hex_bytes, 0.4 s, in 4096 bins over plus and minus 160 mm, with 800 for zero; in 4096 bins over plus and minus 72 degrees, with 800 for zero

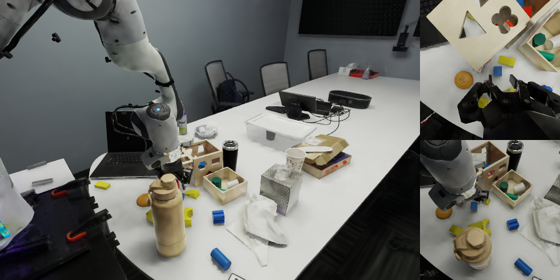R -130 549 720, 6 97 25, 98 0 -22, 53. Camera 630, 0 44 90, 100 1 0

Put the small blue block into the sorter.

80A80C9D78047F57D6650
